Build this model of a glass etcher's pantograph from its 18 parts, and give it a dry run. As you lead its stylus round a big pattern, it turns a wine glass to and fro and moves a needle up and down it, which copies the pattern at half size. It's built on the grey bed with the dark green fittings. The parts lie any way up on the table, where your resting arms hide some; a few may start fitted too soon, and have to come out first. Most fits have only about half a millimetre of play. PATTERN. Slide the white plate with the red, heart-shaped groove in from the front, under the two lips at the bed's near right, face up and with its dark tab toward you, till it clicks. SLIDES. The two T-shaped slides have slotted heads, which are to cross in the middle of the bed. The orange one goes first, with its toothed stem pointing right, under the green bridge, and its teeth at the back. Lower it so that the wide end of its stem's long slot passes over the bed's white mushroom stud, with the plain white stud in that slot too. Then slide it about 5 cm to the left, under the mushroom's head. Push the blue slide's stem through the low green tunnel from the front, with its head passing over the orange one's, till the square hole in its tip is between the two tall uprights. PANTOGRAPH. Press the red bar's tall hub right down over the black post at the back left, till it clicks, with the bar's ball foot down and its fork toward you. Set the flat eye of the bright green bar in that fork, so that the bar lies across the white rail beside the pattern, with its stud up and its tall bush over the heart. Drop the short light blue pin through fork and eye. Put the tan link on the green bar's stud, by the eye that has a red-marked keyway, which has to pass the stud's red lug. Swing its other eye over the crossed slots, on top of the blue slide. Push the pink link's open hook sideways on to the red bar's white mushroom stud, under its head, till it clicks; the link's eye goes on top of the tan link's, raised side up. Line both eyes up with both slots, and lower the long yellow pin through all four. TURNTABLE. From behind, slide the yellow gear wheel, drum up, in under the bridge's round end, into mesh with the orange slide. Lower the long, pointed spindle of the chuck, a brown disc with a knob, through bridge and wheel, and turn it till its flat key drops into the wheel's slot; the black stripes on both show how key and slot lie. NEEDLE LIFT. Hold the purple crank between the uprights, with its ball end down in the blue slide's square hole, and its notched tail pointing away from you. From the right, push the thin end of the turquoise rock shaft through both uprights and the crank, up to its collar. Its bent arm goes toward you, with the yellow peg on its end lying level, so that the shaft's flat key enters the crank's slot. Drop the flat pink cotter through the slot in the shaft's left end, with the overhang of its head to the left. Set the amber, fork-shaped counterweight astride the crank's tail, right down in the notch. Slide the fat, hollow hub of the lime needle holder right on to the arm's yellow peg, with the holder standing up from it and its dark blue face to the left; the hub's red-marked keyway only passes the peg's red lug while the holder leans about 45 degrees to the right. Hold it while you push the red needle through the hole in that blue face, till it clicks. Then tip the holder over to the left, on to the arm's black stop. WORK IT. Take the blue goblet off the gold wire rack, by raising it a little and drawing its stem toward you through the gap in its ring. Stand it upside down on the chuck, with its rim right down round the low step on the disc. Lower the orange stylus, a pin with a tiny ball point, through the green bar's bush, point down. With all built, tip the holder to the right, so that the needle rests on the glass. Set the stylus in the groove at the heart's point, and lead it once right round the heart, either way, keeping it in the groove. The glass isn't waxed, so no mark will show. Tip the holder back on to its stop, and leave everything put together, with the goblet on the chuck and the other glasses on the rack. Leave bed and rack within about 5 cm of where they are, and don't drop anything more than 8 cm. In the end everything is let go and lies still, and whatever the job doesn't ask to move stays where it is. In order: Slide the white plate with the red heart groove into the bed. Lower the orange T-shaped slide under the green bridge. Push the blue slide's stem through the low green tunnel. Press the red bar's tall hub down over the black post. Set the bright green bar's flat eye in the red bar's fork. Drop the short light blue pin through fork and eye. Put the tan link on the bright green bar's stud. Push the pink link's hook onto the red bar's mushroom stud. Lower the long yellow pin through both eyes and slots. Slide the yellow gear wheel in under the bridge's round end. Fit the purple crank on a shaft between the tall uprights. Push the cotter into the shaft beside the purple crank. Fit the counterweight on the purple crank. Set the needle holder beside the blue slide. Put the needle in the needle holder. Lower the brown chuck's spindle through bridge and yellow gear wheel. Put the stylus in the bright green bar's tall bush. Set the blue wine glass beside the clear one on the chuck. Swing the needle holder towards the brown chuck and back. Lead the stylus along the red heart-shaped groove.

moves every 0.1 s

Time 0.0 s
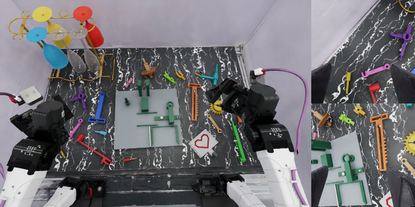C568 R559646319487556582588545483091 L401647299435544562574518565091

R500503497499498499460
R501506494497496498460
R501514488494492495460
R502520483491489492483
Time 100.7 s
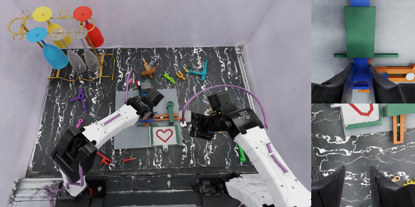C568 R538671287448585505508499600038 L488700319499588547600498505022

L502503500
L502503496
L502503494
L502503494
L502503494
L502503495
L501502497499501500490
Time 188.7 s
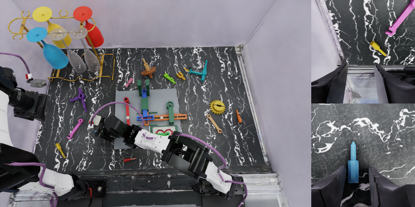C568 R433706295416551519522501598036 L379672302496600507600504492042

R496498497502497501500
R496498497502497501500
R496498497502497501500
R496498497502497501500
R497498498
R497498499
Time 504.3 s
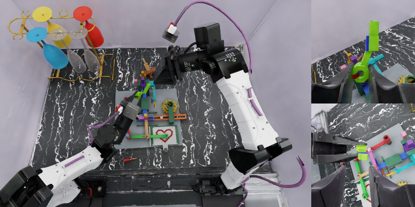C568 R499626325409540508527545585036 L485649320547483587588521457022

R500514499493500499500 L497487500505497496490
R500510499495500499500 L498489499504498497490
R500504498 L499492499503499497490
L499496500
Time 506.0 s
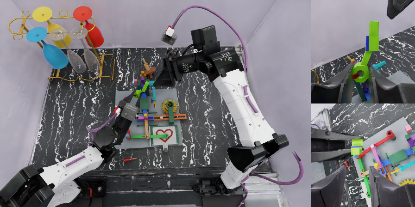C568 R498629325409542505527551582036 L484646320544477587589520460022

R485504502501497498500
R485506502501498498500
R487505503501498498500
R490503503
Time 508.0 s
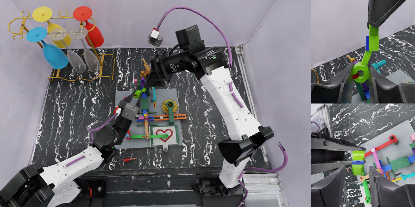C568 R490632325410544500525550583036 L484646320544478587589520460022

hold
hold
R500501499499499500492
R499502499499499500492
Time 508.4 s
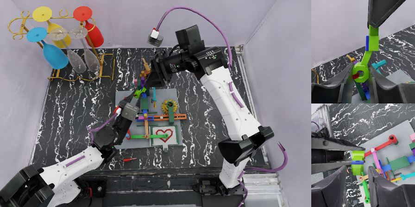C568 R490633325410544500525549583032 L484646320544478587589520460022

R499503498498499500494
R498503497
R498502496
R498503496
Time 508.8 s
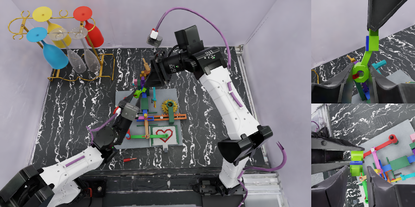C568 R490633325411545500524550583029 L484646320544478587589520460022

R498503497
R499503497
R499501498
hold
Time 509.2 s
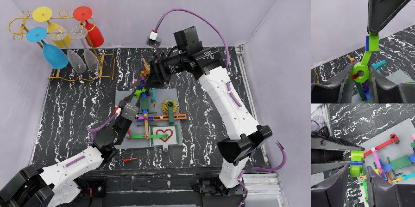C568 R489634325411545499524550583029 L484646320544478587589520460022

hold
R500499498499500501471
R500499498499500501471
R500498498499500501482
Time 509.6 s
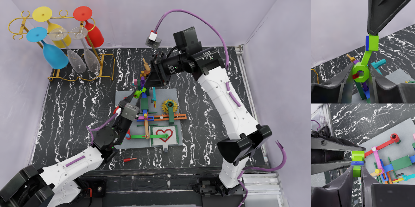C568 R489635324411545498524551583012 L484647320544479587589520460022

R501497499500500500489 L501497500
R501496499500500500489 L501497500
R501496499500500500489 L501497500
R501496500 L500497500
R501496499 L500497500
R501496499 L500497500
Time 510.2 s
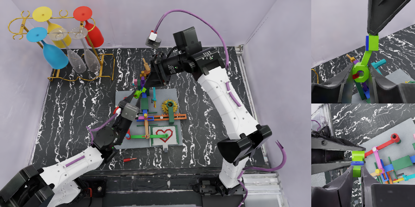C568 R489635324411545498524551583012 L484647320544478587589520460022

R501498500 L500498501
hold
hold
hold
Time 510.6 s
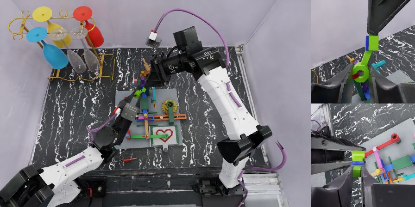C568 R489634324411545498524551583012 L484646320544477587589520460022

hold
hold
L500501501500499501525
L500501501500499501525
L498502497500500501523
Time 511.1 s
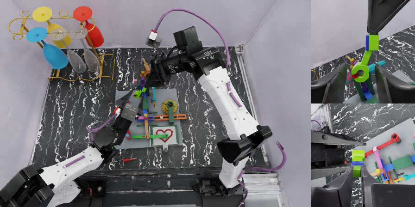C568 R489634324411545498524551583012 L484646320544477587589520460044

L496503493
L493505485499501501500
L489508478499502501500
L487514473498503502491
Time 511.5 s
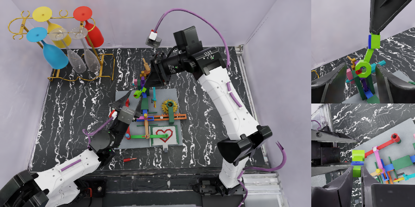C568 R489634324411545498524551583012 L482644317544475586589519459044

L489518473497504503491
L492525473494506507493
L494532474491509510500
R501502499503499501490 L495542470486513515500
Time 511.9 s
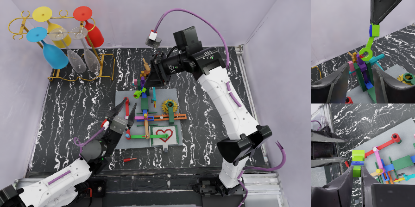C568 R489634324411545498524551583012 L478645309547476585588520457037

R503502498505498501490 L497552465483517519500
R508506495511495501490 L497561462480519522500
R512504492517493502490 L496568462477519524500
R511496491517494503490 L499564472479515521500
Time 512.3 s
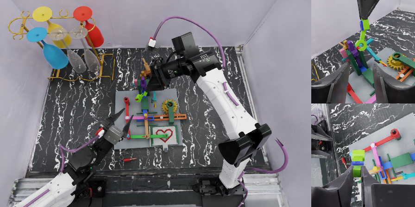C568 R490641322412546495521549584012 L475649299561489579578526443037

R516498490521493505490 L500567472479515521500
R519504490524491506490 L498569471479515521500
R520510489523491505490 L496563472480513519500
R519516492523491505490 L494558471482513518500
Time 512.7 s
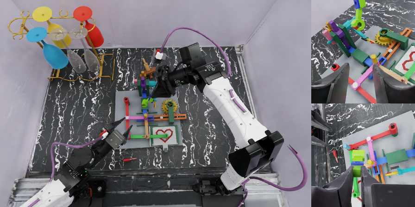C568 R496647319411545495514538591012 L474659293569508572568527432037

R517519493524491505490 L495553470483514517500
R518525491524491505490 L494555469483514518500
R513514494520493504490 L495547475486511515500
R512513496521493505490 L494547472485512516500
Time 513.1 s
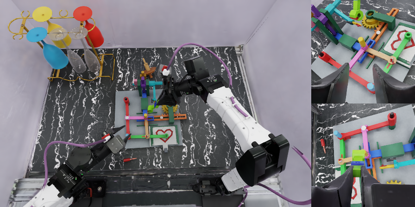C568 R501658316410544494506526596012 L473666287574521564559526423037

R511516497522493505490 L493548470484514517500
R512518494519493504490 L492546471485513516500
R512520494519493504490 L491547466484515518500
R510517497520493504490 L491546461483517518500
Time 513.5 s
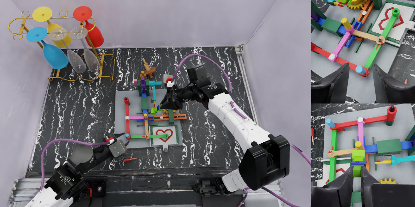C568 R504667314410542494500514599012 L471676280576537553548524415037

R507510497517494504490 L492538467486514515500
R506507498515495504490 L491536466485515515500
R504502499514495504490 L491532467486515514500
R504501498511496503490 L493526471488513511500
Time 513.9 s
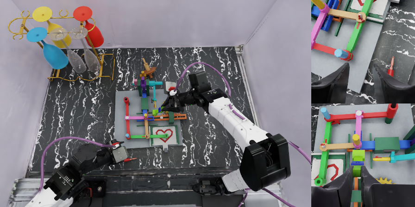C568 R506672313409541494495504600012 L468685272575552540535519408037

R504501498508497502490 L494523473489513510500
R503499500506498502490 L494521475489512509500
R503500500504499502490 L495520476490511509500
R503501499 L496515480491509507500
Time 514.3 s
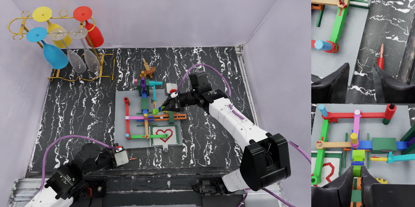C568 R506672314409540495494499600012 L466691267573561530527515405037

R502503499 L497512482492508506500
R502505499 L498510483493508505500
R502507500499500500490 L498509483493508505500
R502509500 L498509483493508505500
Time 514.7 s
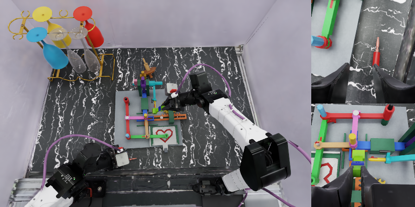C568 R506673314408540495494498600012 L465693265571565526524512404037

R502509500 L499507484494507504500
R502508501 L500507484493508503500
R502506502499500500490 L500507484493508503500
R502505502 L500507484493507503500
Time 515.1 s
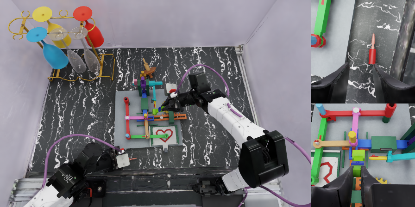C568 R506675315409540494494500600012 L465695264570567523521510403037

R502504502 L500506486494506503500
R502501501 L500503488495506502500
R501499501 L501502489496505501500
R501498501 L501502490496505501500
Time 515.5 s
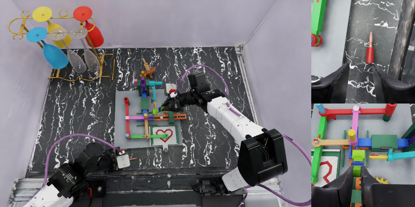C568 R506676315409541494494500600012 L464695263570568521520510403037

R501498501 L501502490496505501500
R501498501 L501502490496505501500
L501502491496504501500
L501501493497503501500
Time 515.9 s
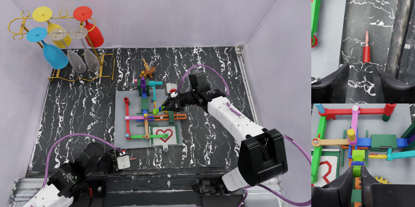C568 R507676315409540494494500600012 L464696261570569517517507402037

L500500496
L500500498
hold
hold
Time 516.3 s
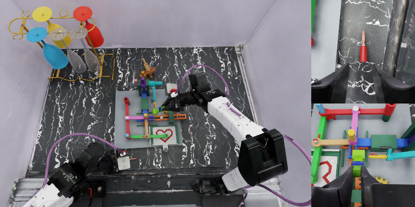C568 R507676315409540494494500600012 L465696260570570515516506401037

hold
L501503501501499499495
L502507501501499499495
L504513500502500498500
L505519501502499497500
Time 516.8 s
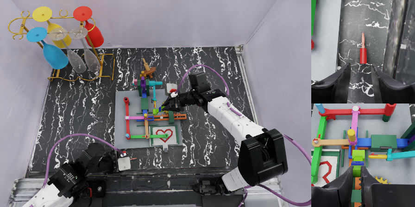C568 R507676315409540494494500600012 L466696260571569515514507401033

L504525501502498498500
L503526501502497498500
L503519503502497498500
L501515505500496500500
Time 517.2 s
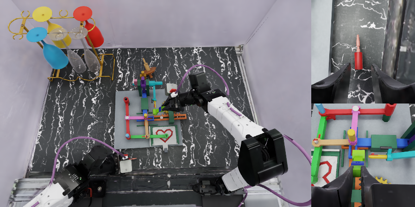C568 R507676315409540494494500600012 L467701259573567514512508401033

L500514506499495502500
L498516505496495504500
L498515505495495505500
L498512505495495506500
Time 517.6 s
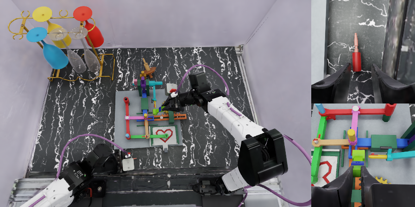C568 R507676315409540494494500600012 L467705258569572510511503401033

L500509507496495505500
L502503509498495503500
L503501510499496502500
L502499510501496501500
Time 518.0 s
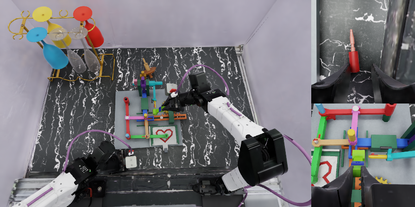C568 R507676315409540494494500600012 L467708258565576505512497401033

L502498509502496500500
L501498508502496500500
L500498508503496500500
L500498508503496500500
L500499507502496500500
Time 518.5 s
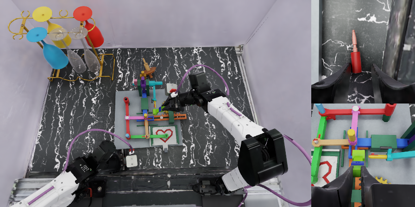C568 R507676315409540494494500600012 L467708259564577506513498401033

L501499506502497499500
L501499504
L500499502
hold
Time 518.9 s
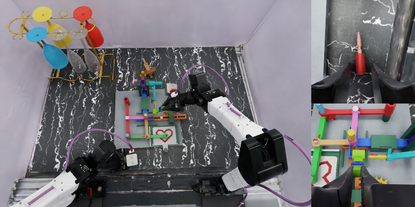C568 R507676315409540494494500600012 L467707260565576509515499401033

hold
L499502498
L499502498
L499502498
L498502498
L499502498
L499502498
L499503498499500501495
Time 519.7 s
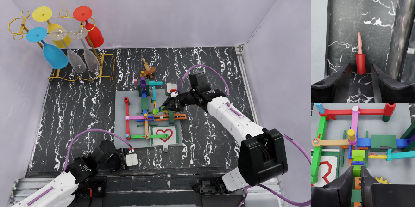C568 R507676315409540494494500600012 L467707260565575510515500401032

L499504499498500502495
L499504499498500502500
L499504499497500503500
hold
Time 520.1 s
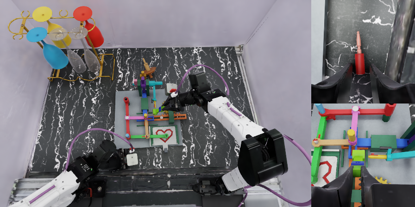C568 R507676315409540494494500600012 L467708260564577508515498401028

hold
hold
hold
hold
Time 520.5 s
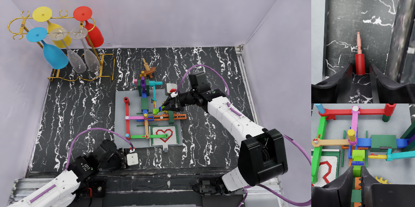C568 R507676315409540494494500600012 L467708260563577508515497401028

L500500500500500500472
L499501499500500501472
L499501499500500500483
L499501499500500500489
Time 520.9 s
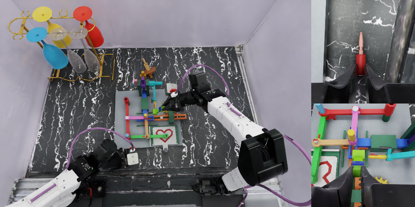C568 R507676315409540494494500600012 L467708260563577508515498401012

L499501499500500500489
L499501499500500500489
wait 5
L499501499
L499501499
L499502499
L499501499
L499501499
L499501499
L499501499
L499502499
L499494499
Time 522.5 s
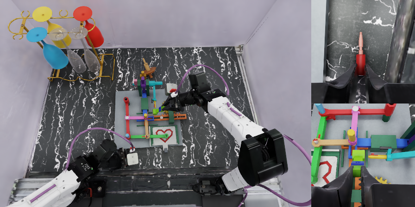C568 R507676315409540494494500600012 L467708260563577508515498401012

L499486499
L501474502504502501490
L504463507508503502490
L509453517516505503490
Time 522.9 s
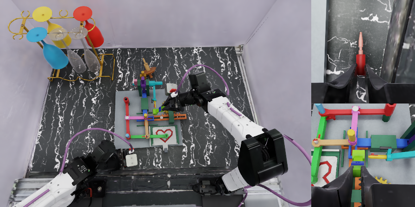C568 R507676315409540494494500600012 L467703260562578509515500401012

L510450524522507505490
L510451534525508507490
L511450543527508508490
L515449555528508508490
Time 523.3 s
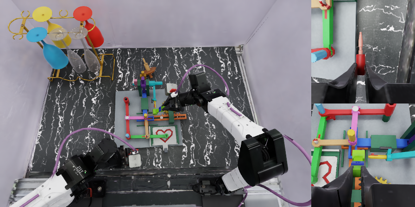C568 R507675315409540494494500600012 L470689268560577522507522403012

L518448562528509508490
L518455560525509507490
L516459557523508506490
L515462552522507504490
